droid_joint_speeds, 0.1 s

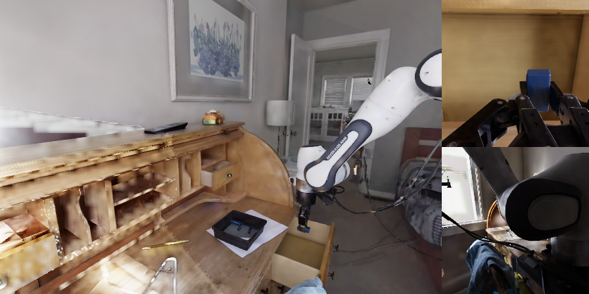R joints -26 27 15 -123 -14 150 -18, 558 -100 24, 0 0 -100, -32 95 0, 28. Camera 165 670 537, 75 -63 -21, -64 -77 -1

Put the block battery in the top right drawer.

[0.21, 0.57, -0.24, 0.20, -0.17, 0.39, 0.12, 1.00]
